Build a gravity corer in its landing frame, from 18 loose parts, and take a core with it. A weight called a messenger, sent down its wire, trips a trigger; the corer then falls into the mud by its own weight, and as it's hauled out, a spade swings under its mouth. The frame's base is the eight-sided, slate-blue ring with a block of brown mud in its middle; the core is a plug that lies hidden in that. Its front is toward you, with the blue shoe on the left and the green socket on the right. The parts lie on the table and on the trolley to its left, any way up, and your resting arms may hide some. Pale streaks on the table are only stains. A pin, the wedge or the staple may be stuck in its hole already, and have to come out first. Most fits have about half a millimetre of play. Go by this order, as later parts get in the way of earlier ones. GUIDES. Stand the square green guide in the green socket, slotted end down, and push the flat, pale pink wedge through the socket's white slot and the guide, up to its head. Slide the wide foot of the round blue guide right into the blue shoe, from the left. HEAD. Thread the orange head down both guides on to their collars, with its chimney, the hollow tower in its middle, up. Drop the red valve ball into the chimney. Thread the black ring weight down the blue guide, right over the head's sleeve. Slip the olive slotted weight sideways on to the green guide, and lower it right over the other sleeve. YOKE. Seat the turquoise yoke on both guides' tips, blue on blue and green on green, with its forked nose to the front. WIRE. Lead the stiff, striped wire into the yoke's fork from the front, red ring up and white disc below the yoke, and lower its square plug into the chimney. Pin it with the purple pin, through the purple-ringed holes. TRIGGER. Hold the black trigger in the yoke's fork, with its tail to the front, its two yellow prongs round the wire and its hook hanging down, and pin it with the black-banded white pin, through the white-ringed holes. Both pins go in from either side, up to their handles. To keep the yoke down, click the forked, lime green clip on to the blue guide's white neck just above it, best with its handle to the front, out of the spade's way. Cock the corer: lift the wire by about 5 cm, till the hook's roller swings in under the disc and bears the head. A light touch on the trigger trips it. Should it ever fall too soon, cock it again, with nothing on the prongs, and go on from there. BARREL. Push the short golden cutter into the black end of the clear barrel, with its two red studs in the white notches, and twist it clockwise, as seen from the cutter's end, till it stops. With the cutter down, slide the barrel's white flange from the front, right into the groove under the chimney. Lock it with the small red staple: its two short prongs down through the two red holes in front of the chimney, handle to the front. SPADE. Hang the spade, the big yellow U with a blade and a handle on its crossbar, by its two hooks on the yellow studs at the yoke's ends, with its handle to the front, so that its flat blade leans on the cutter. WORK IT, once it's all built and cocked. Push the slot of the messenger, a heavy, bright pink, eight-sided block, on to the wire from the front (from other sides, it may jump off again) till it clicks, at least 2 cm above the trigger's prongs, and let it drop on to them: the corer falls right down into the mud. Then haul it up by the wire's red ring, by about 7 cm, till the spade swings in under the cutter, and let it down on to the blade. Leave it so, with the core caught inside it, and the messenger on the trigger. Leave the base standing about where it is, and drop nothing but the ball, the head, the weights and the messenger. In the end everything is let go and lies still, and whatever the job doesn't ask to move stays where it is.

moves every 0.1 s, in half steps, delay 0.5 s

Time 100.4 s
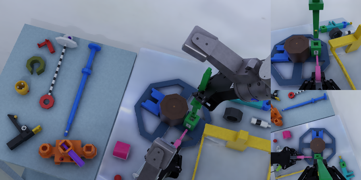C566 R537706339458586527555500584012e604653251 L528748323551546573583499444012e422731245

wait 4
R500508500
R500514500500502500490
R500518498
R500520496
R498518498
R498518498500502500490
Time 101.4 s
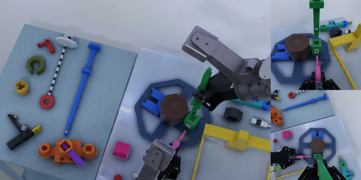C566 R537706339458586528555500584012e604653251 L528748323550546573583499444012e422731245

R498512496
R497506494e502492496
Re502490498
hold
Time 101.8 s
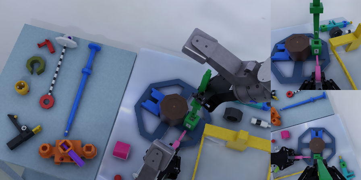C566 R538710340458586529556500583012e604654251 L528748323550546573583499444012e422731245

hold
hold
hold
hold
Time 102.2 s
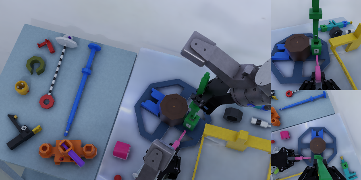C566 R537711339458586529556500583012e604655250 L528748323550546573583499444012e422731245

R500504500
R500508500
R500510500
R500510498
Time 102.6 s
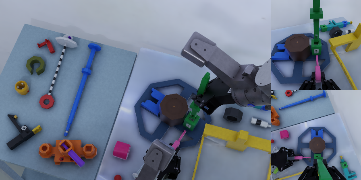C566 R537712339458586529556500583012e604654250 L528748323550546573583499444012e422731245

R500508498
R500508500
R500510500
R500510500
R500514500e500494498
R500516500e500494498
R502516500
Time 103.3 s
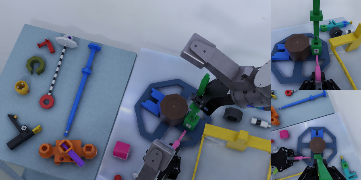C566 R537712339458586529556500583012e605655250 L528748323550546573583499444012e422731245

R502516500
R500518500
R500520500
R500516500
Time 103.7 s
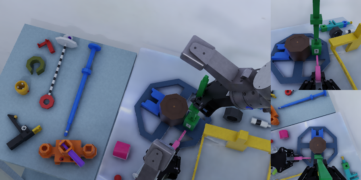C566 R537715339458586529556500583012e605655250 L528748323550546573583499444012e422731245

R502516500
R502518500
R500520500
R500520500
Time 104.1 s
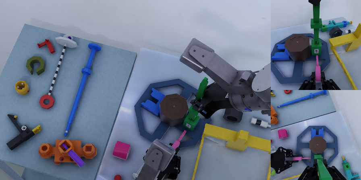C566 R537718339458586529556500583012e605656250 L528748323550546573583499444012e422731245

R502518500
R502518500
R502516500
R500512500
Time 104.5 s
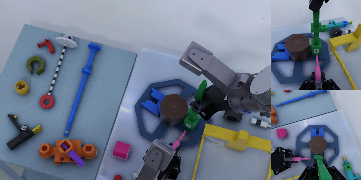C566 R537720339458586529556500583012e605657250 L528748323550546573583499444012e422731245

R500506500
hold
hold
hold
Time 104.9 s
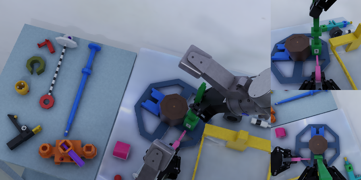C566 R537723339458586529556500583012e605658251 L528748323550546573583499444012e422731245

hold
hold
R502502500500500500514
R502502500500500500512
R500502500500500500510
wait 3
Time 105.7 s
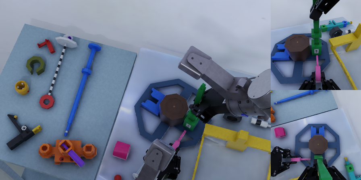C566 R537723339458586529556500583013e605658251 L528748323550546573583499444012e422731245

hold
hold
hold
R510482495 L503498506496500502490
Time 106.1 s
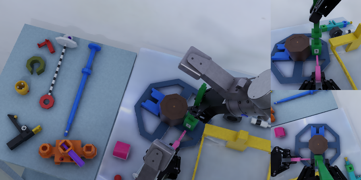C566 R537724339458586529556500583023e605658250 L528748323550546573583499444012e423731245

R517466488 L507496511494498505490
R523454488 L507490511
R521450488 L505494506
R513466493
R504484500
R500496500
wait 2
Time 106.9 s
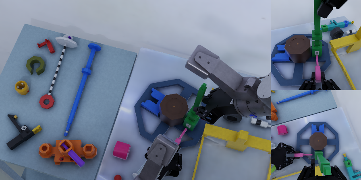C566 R541717336458586528556500583023e606656248 L528748324549548573583499445012e425732245

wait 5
L504498504
L507498507
L507498507
L505500506
L502500504
L500500504
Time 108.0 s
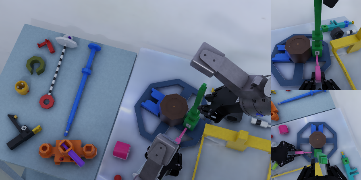C566 R542715336458586529556500583023e607654246 L529748324549549573583499445012e425732245

hold
L502500500e497498512
Le497498514
L502500500
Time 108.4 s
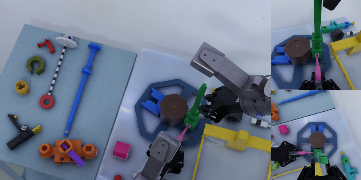C566 R542715336458586529556500583023e607654246 L530748326549548573583499445012e426732246

L502502500
L502502502
L505500508
L507500511
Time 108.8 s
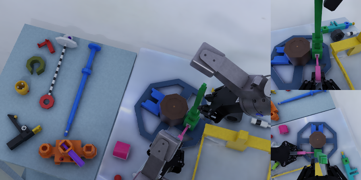C566 R542715336458586529556500583023e607654246 L530747326549548573583499445012e426732247

L509498513
L509500513
L509500513
L509500513e504498526
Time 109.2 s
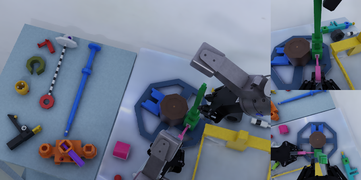C566 R542715336458586529556500583023e607654246 L530748326549548573583500444012e426732248

L509498513e505496528
L509498515
L509498513
L509498513
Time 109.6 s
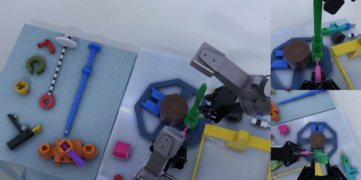C566 R542715336458586529556500583023e607654246 L532748329549548573583500444012e428732250

L509500513
L507498509
L504498504
Le497498512
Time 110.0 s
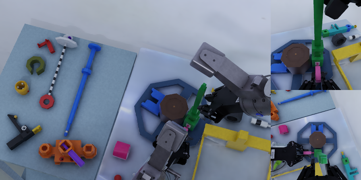C566 R542715336458586529556500583023e607654246 L534748332549549573583500444012e429731254

Le497498512
hold
hold
hold
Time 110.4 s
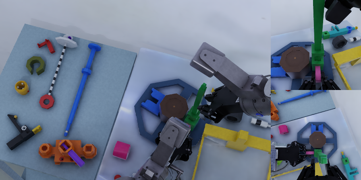C566 R542715336458586529556500583023e607654246 L535748333549548573583500444012e431731255

L500498502500500500514
L500498502500500500512
L500500500500500500510
hold
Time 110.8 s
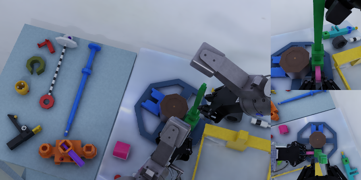C566 R542715336458586529556500583023e607654246 L535748333549549573583499445012e430731256

hold
hold
hold
hold
hold
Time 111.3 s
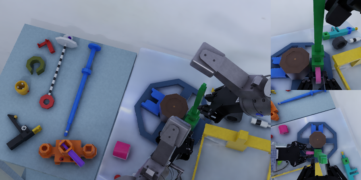C566 R542715336458586529556500583023e607654246 L535748333549548573583499444023e430731256

L484484479
L470468459500502500500
L459458474508520517500
L452456502513534533500
L449450535520540538500
L452448547522540540500
L451454553524540542500
L456456550524542540500e421386628
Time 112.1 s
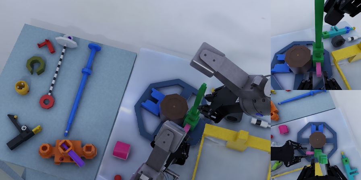C566 R542715336458586529556500583023e607654246 L529743328551551569577508437023e423728260

L453466553524542542500e423362620
L451472555526542544500
L453482553524540542500
L451490553522540542500
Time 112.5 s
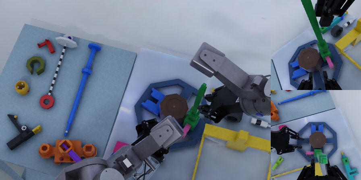C566 R542715336458586529556500583023e607654246 L520735335555558560549535420023e409715278

L451494553522540542500
L449494553522540544500
L450496551522540544500
L450496551522540542500
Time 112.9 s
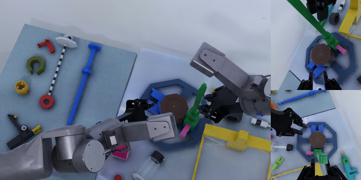C566 R542715336458586529556500583023e607654246 L512732343555566551509556418023e397690295

L450498549520540540500
L450498549520538542500
L452498551520538542500
L456498548520540540500
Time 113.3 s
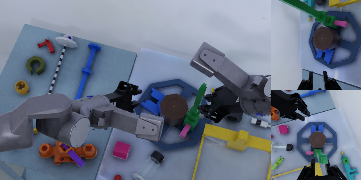C566 R542715336458586529556500583023e607654246 L503732352548574546467564431023e393671301

L456504546520540540500
L456510544520540542500
L456520544520540542500
L456528546518540543500
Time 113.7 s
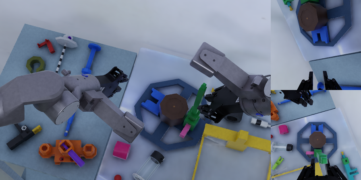C566 R542715336458586529556500583023e607654246 L494732360540580544435559452023e392662302

L456536544518540543500
L458536544518542541500
L458538540518540541500
L456538542518538541500
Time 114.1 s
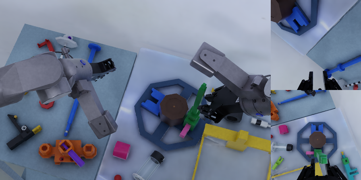C566 R542715336458586529556500583023e607654246 L486734369529584546410540483023e395657303

L476524522510524525500
L493510507503506508500
L504500500
L504500500
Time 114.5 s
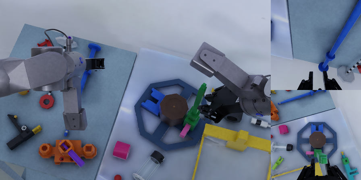C566 R542715336458586529556500583023e607654246 L475742379517584551402508519023e398655305

hold
hold
hold
hold
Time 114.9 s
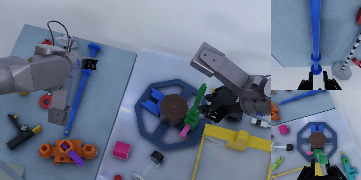C566 R542715336458586529556500583023e607654246 L473744381514584553403500526023e401655307

hold
L505526514
L511554529
L506556526
L501544516
L501522508
L498508502
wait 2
L498500500500500500477
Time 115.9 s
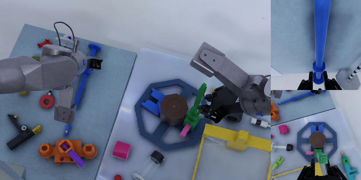C566 R542715336458586529556500583023e607654246 L475753385514584553403500526023e405658309

L498500500500500500477
L500500500500500500487
L498500502500500500489
L498500500500500500489
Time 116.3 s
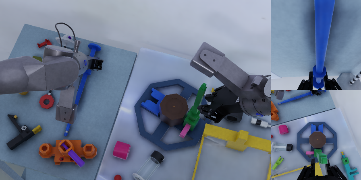C566 R542715336458586529556500583023e607654246 L475753385514584553403500526023e406659310

L500500500500500500489
hold
hold
L500478500
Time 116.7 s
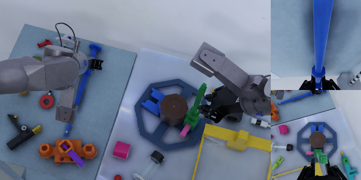C566 R542715336458586529556500583023e607654246 L475753385514584553403500526012e406658309

L500454500498500500490
L515450493481486490490
L531460483466472479490
L539472482460468476490
L539480482458468476490
L538486480458468476490
L538490478456468476490
L536490479456466476490
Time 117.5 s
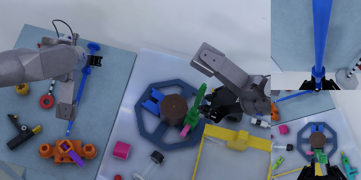C566 R542715336458586529556500583023e607654246 L478747381516591538401512512012e407656310

L536490481456466476490
L536492479456466476490
L536492477456466476490
L536492477456466476490
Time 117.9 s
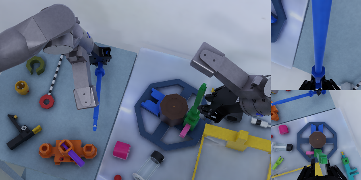C566 R542715336458586529556500583023e607654246 L485744376525596515405527485012e412658311

L536494477456466476490
L536494477456466476490
L536494475454466476490
L536494475454468476490
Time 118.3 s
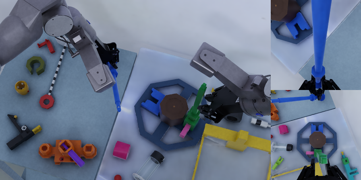C566 R542715336458586529556500583023e607654246 L492742371541591492418532453012e417663313

L536494475453468474490
L536494475453466474490
L534494473454466476490e479528488
L532516477468476483490e493524493
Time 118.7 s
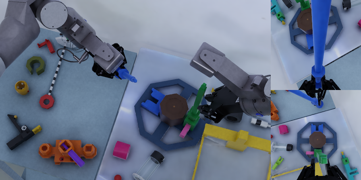C566 R542715336458586529556500583023e607654246 L499740366560577476438525425012e419670313

L530542479483488494490
L521532484492496499490
L511510493
hold
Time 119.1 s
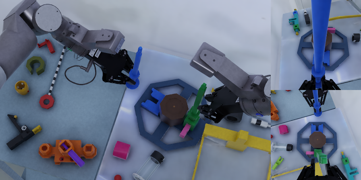C566 R542715336458586529556500583023e607654246 L507738361580553472464504407012e418677311

hold
L504498498
L504498498
hold
